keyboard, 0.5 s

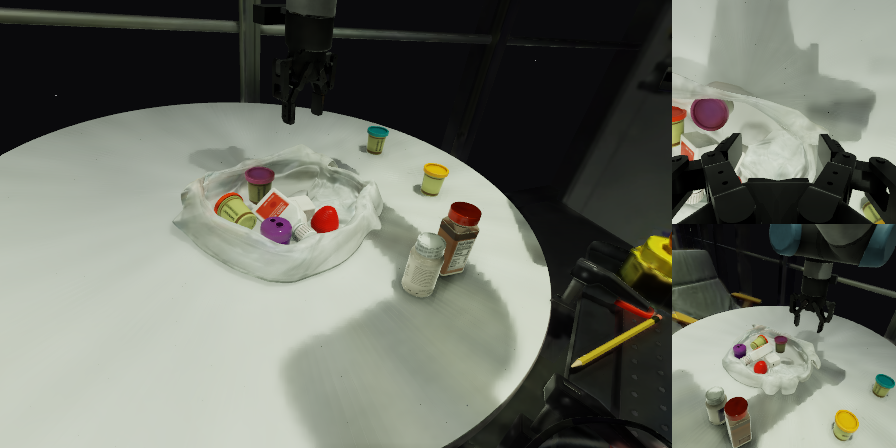R -29 237 674, 0 100 -1, 60 0 80, 67. Camera 383, 7 57 82, 99 -12 0

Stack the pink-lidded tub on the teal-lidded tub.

> a48 f33 s58 e6
